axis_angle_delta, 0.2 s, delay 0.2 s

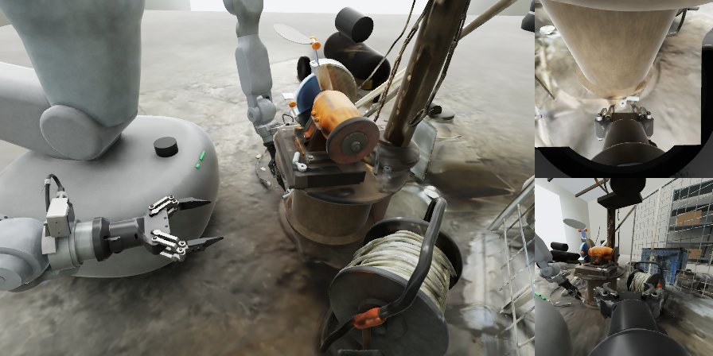R 313 -267 320, 87 47 -14, 47 -88 0, 96. L 436 214 15, 39 -33 -86, -66 -76 0, 42. Camera 455 -611 699, -9 78 -62, 99 12 0

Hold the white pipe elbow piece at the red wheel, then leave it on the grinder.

right position: 0.0 0.0 0.0; rotation: 0.55 -0.30 0.78 0.1; gripper: 9.7
left position: 0.4 -0.3 -0.9; rotation: 0.03 -0.65 -0.76 0.2; gripper: 0.0
